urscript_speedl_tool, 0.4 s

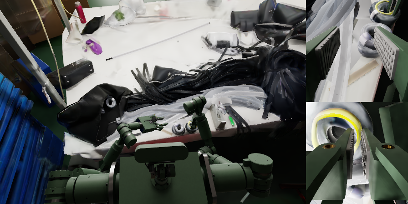R 263 1196 551, 1 100 -1, -24 -1 -97, 8. L 61 1103 552, 69 60 42, 50 2 -86, 41. Camera 1277, -1 84 54, 100 1 0

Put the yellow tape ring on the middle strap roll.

speedl(in_tool([0.001, 0.001, 0.007, 0.00, 0.00, 0.00]), a=5) # right
rq_move(249) # right
speedl(in_tool([0.000, 0.000, 0.000, 0.00, 0.00, 0.00]), a=5) # left
rq_move(128) # left
